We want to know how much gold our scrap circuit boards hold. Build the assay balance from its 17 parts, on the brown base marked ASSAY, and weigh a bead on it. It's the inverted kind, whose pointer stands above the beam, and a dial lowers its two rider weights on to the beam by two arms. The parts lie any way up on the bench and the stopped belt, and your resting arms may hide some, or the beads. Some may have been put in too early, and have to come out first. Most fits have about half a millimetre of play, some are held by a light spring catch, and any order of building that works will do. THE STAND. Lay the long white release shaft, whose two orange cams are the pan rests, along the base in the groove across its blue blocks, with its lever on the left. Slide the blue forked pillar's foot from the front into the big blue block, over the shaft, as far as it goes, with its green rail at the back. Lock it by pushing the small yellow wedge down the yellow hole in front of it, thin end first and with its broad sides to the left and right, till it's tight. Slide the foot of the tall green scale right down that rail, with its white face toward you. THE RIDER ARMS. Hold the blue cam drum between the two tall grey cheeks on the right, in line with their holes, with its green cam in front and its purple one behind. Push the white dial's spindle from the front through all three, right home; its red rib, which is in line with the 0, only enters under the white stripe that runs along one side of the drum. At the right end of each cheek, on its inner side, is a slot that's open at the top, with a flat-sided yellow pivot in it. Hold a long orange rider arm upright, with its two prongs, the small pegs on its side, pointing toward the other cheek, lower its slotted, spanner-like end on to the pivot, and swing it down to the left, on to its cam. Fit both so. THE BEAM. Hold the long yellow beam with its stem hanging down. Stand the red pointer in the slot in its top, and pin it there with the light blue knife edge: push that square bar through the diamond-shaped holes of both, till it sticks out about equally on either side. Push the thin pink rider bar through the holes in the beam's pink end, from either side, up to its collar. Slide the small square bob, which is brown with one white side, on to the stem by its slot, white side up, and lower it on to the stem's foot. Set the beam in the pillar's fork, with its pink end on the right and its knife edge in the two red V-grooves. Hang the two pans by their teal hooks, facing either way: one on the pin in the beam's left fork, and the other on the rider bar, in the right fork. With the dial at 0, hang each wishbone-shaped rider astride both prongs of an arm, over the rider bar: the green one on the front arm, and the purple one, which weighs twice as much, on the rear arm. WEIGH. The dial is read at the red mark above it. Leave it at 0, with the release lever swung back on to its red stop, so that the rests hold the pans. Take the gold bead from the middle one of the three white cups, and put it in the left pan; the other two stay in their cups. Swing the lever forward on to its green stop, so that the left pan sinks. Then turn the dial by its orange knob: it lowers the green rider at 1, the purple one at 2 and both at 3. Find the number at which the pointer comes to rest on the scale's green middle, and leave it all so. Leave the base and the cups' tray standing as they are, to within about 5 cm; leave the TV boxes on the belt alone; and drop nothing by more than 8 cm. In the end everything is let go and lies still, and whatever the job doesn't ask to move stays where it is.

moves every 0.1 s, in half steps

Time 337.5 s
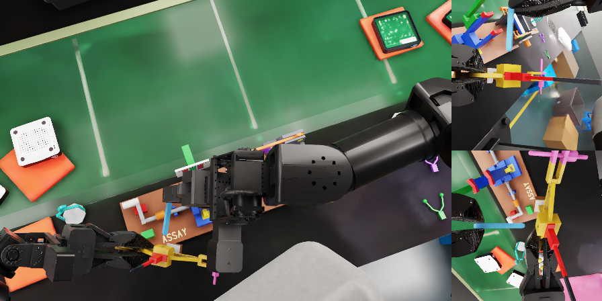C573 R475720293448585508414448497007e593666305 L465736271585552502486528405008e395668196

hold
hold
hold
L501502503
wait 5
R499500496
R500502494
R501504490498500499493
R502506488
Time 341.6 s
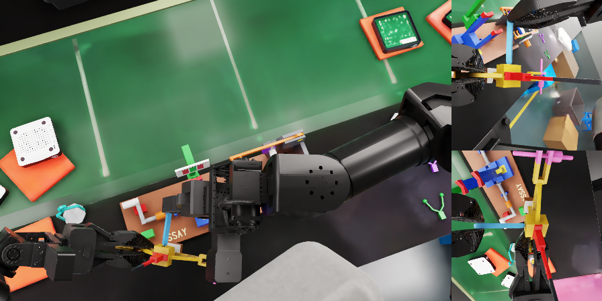C573 R475722289449586506414449498007e591668305 L466737271585552502486528405008e395668196

R497502489
R497502491
R498500493
R497502491
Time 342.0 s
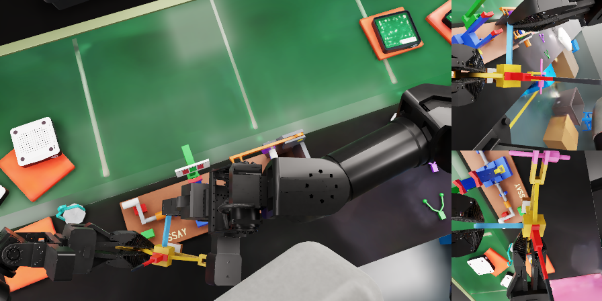C573 R474723288449586506414449498007e591669305 L466737271585552502486528405008e395668196

R498502487
R498502487
R498504487
R496504486
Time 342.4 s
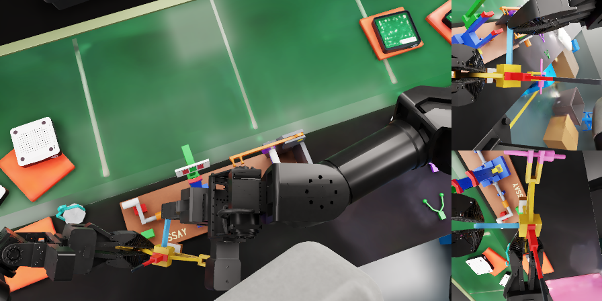C573 R474723286449586506414449498008e590669305 L466737271585552502486527405008e395668196

R498504487
R498502487
R498502487
R498504487
